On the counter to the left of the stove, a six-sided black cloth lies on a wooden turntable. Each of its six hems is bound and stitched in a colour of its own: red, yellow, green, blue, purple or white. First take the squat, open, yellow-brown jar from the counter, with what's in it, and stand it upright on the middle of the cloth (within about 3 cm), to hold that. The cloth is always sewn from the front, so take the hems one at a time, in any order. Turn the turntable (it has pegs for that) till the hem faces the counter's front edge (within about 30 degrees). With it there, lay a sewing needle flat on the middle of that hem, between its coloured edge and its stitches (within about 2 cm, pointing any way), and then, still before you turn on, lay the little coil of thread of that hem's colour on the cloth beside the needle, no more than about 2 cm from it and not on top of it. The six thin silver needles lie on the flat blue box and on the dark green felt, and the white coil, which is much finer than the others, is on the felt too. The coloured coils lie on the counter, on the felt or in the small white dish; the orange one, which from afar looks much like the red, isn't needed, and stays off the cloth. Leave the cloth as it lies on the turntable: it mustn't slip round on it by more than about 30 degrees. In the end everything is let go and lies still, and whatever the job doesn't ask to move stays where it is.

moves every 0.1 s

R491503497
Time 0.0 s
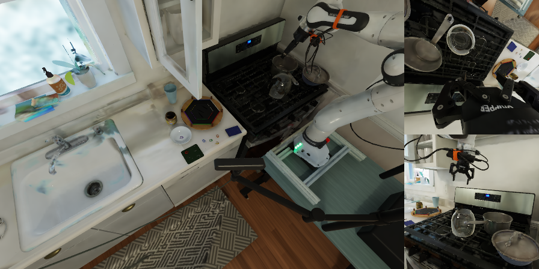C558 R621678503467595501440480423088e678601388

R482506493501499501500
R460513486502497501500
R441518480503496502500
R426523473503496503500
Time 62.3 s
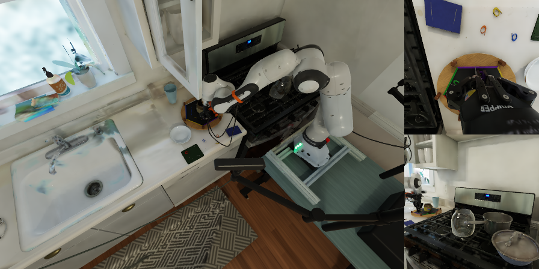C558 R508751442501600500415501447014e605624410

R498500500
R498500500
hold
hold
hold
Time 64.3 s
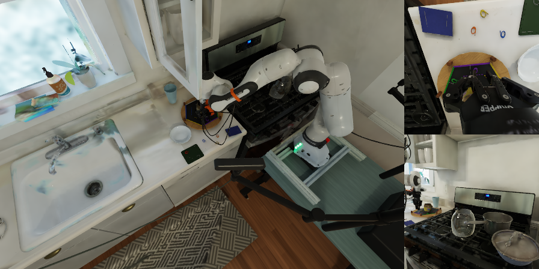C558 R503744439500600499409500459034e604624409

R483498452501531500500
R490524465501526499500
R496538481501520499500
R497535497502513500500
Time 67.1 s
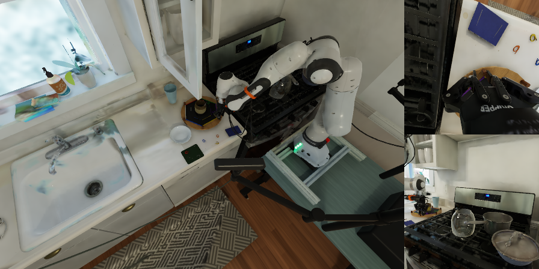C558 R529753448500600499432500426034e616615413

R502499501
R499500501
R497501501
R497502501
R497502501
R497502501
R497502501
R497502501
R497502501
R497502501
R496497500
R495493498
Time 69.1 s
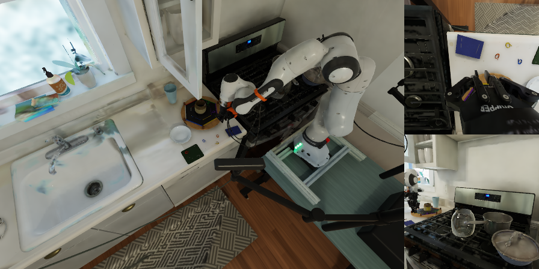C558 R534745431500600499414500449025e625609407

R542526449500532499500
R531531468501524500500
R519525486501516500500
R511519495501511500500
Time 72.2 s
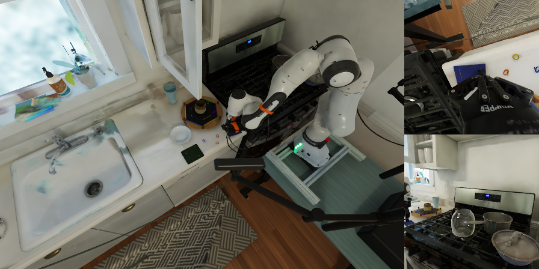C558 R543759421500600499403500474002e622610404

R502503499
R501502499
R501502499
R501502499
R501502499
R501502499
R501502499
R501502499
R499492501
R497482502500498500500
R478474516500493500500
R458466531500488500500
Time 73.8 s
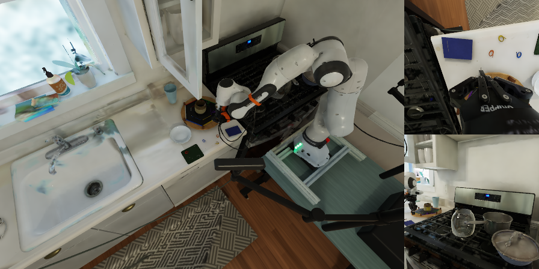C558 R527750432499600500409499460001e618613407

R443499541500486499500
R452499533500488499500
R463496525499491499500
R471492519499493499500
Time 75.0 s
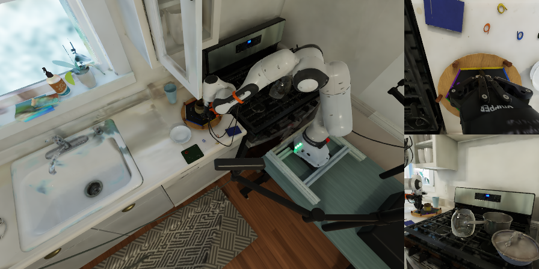C558 R510754444501600500415501448001e605624412

R496490507
R497492505
R499496502
hold
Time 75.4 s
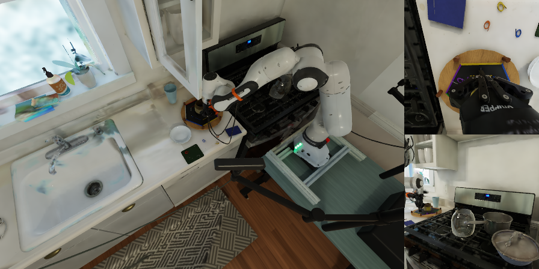C558 R509751446500600500415500447001e605624413

R501500498
R501500499
R502500500
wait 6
R502502501
R503504502
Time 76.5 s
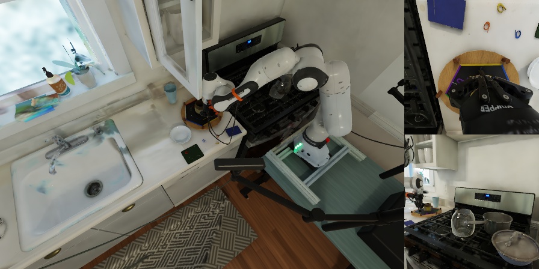C558 R509752445501600499416500446001e605624413

R502505502
R501506501
R499505501501500501514
R498505501501500501510
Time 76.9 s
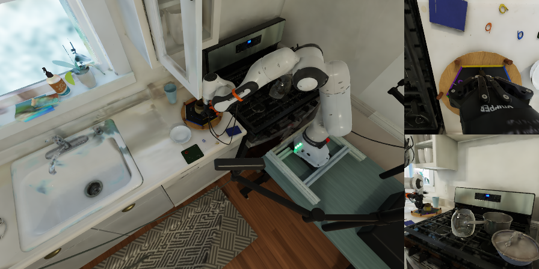C558 R510753445502600499416501447007e605624413

R497504502501500501508
R496504502
R498494497501497502500
R499484491501494502500
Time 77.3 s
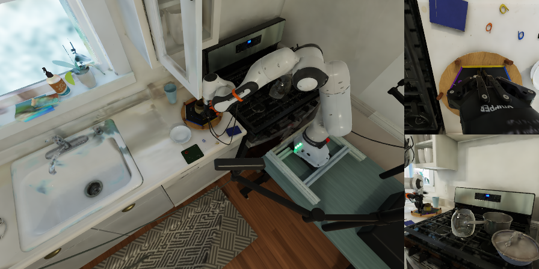C558 R510753445502600499416501446011e606624413

R507478466501480502517
R516474441500467502517
R526479420500455501523
R532485411501447501514
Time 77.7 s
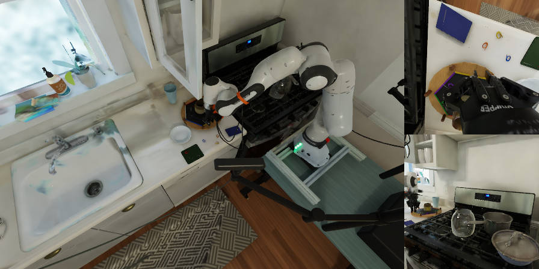C558 R512748429502600498437500422033e609619409

R533499416501447502507
R532511424501450502500
R526520446501461503500
R518525465501470503500
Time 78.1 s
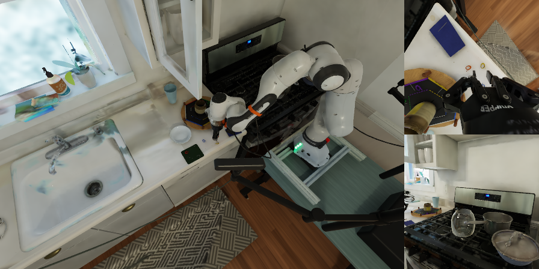C558 R521752405503600499479499402036e614615404

R510522484501481503500
R503519495501488502500
R498514500501493502500
R495511501501496502500
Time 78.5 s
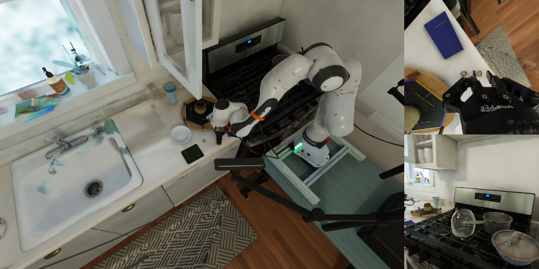C558 R524757402503600499490499400036e612616403

R494509501501497503500
R493507501501498503500
R494506501501498503500
R494506501501498502500
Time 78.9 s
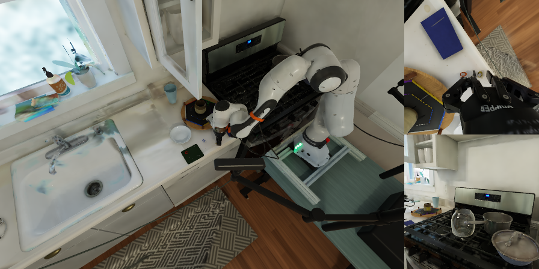C558 R524759402502600499491499400036e611617404

R494506501
R494505501
R494505501
R493504501
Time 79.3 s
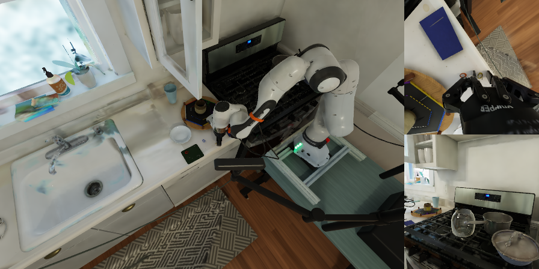C558 R524760402503600499491499400036e611617404

R493503501501499503500
R493502502501499503500
R493501502
R494501502
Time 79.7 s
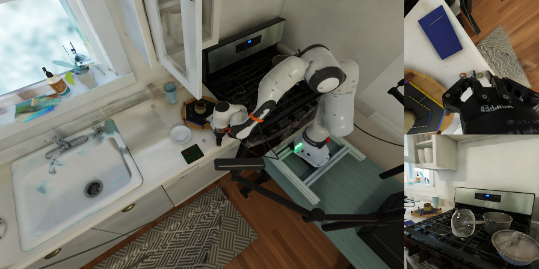C558 R523761402502600499492499400036e610618404

R494501502
R496501501
R497501501
hold
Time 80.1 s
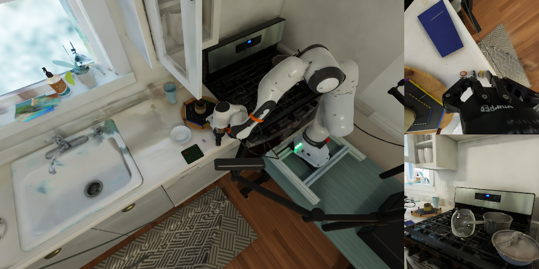C558 R522761403500600500493500400036e610618404

hold
hold
hold
R500500499500500500464
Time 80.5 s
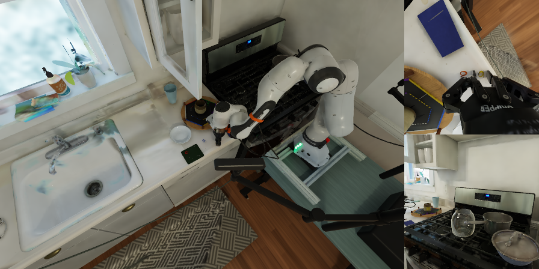C558 R522761403500600500493500400035e610618404

R500500499500500500464
R500500499500500499467
R501501498500500499476
R501501498500500499485
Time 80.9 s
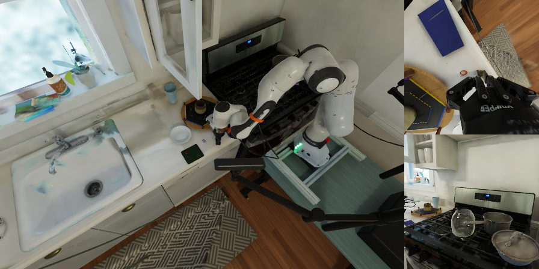C558 R522761403500600500493500400014e610618404

R501501499500500499486
R501501500500501499486
R501501500500501499486
hold
hold
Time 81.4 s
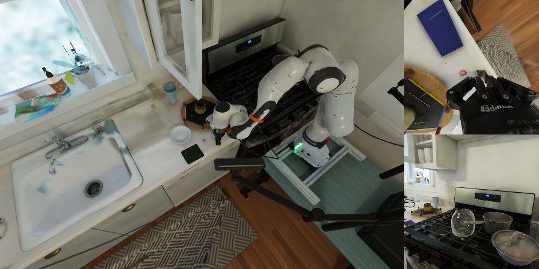C558 R522761402500600500493500400014e610618404

hold
hold
R500491503500503499490
R499482505500505499490
R491471525500518500490
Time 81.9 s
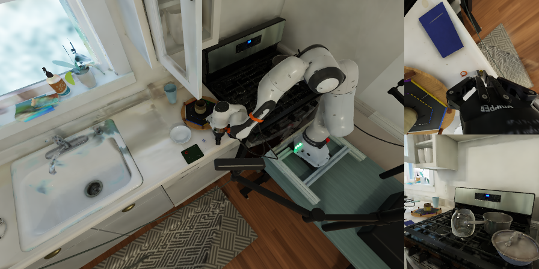C558 R522760403501600501489501401014e610618404

R482461544500531501490
R475462561499542501490
R471468569499549502490
R471479567498549502490
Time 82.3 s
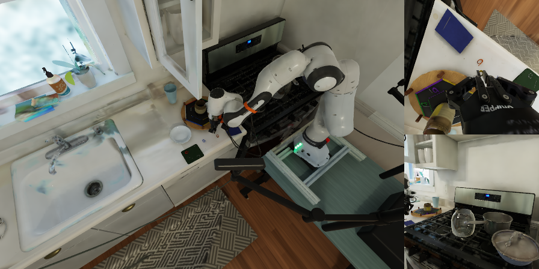C558 R516752422501600502450502413014e611618406

R471489563498547502490
R473497551498538501490
R475501541498530501490
R478501529498521501490
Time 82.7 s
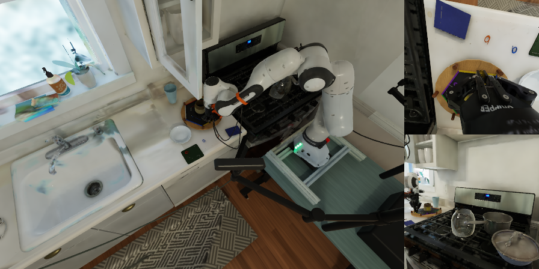C558 R511750438501600502422502438014e607621409

R481500521497515501490
R486500512497509501490
R489501506497506501490
R492500502497503501490
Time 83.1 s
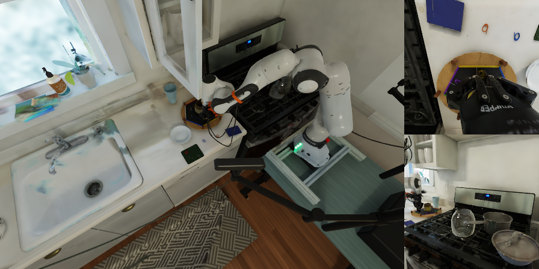C558 R508752443502600502416503445014e605624411

R494498500498502502490
R495496499498501502490
R496495499498501502490
R496495499498501502490
R496495499498501502490
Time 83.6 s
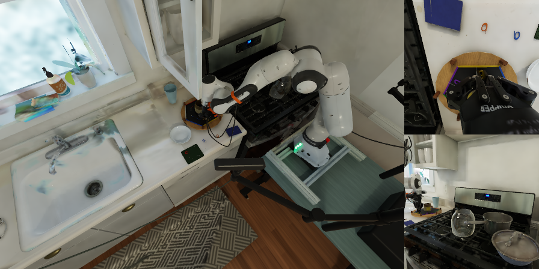C558 R507752443502600501416502446014e604625411

R496495499
R498496500
R499497500
hold
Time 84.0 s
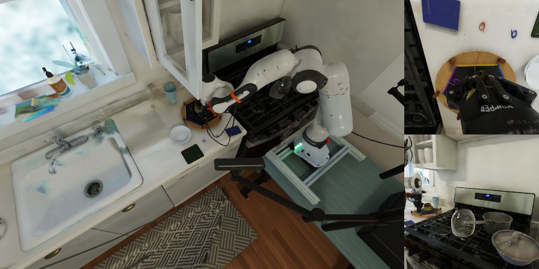C558 R506751443501600501415501447014e604625411

hold
R501499498
hold
hold
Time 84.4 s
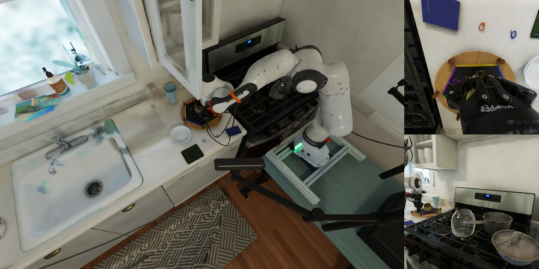C558 R506751443500600500415500447014e604625411

hold
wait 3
R502500500
R502500500
R503502500
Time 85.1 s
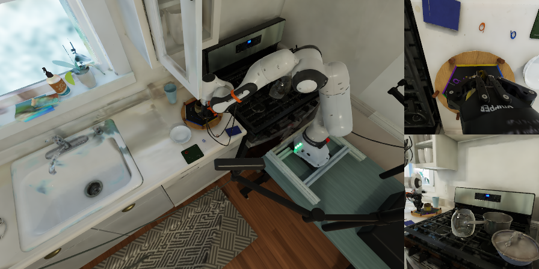C558 R506751443500600500416500447014e604625411

R503504500
R502506500
R500506500
R499506501500500501514
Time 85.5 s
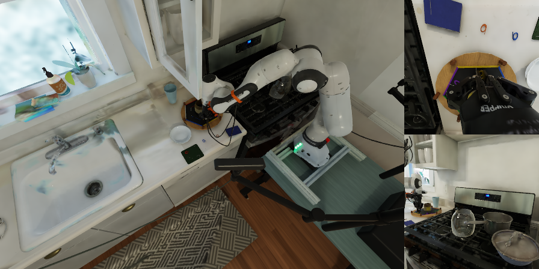C558 R508752443501600500415501447014e604625411

R497506501500500501510
R497505501500500501510
R496504501
R495492501500502501500
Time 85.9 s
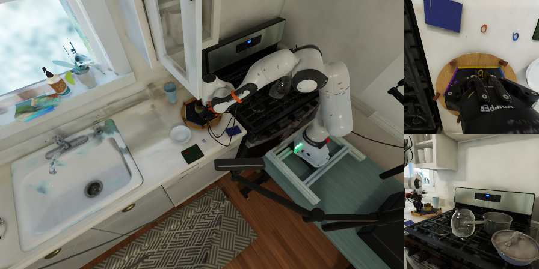C558 R508752442501600499415501447024e605624411

R495479500501505501500
R488463486501514501510
R482450471501524500510
R479473459500529499508
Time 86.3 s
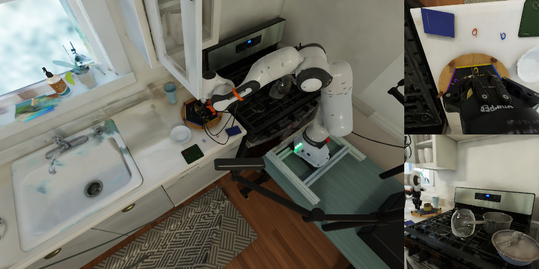C558 R505744439499600499409499458034e606622410

R477502454501531498500
R483527467501525498500
R489542483502520497500
R490539499502513498500
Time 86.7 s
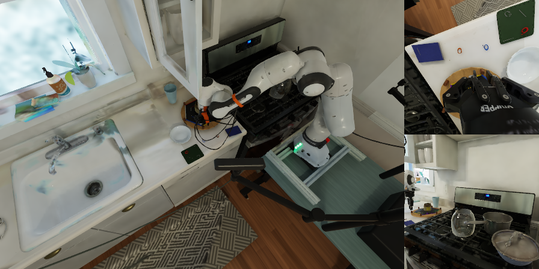C558 R502747426501600497402500478034e605623405

R489532508503508500500
R493520510503502501500
R500500500500500500500
hold
